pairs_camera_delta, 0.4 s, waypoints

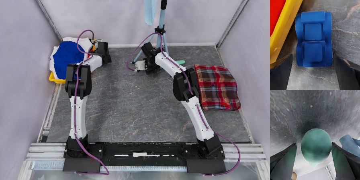R 149 -160 1037, 8 12 99, -22 -97 14, 63. L -243 -204 1081, -33 -26 91, 92 -30 25, 75. Camera 854, -3 -49 -87

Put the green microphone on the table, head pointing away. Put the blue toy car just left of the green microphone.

R: position x=+0 y=-3 z=-3 rotation rx=+0.3 ry=-0.8 rz=+0.3 grip=-1 | L: position x=+0 y=+0 z=+2 rotation rx=-0.1 ry=+0.9 rz=+0.1 grip=+1
